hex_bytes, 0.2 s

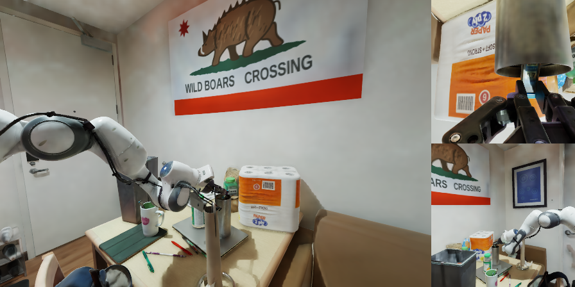R 37 334 818, 65 51 57, -66 0 75, 18. Camera 566, 0 11 99, 100 2 0

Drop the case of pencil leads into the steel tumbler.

7FF800804800800800FF5
